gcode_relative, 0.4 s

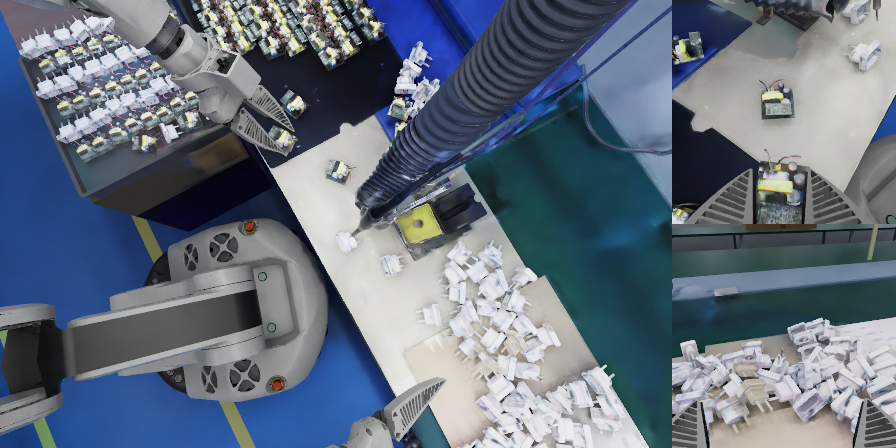R 511 -228 133, 90 -1 -44, -1 -100 0, 119. L 337 319 78, 45 -33 -83, -60 -80 -1, 38. Base. Camera 387 35 710, 3 15 -99, 98 -21 0

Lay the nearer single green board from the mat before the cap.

T2 G91 G1 X8.5 Y-40.7 Z1.0 A0.4 B-0.3 C10.9 S26.9
M100 (base) 0.1 0.4 0.0
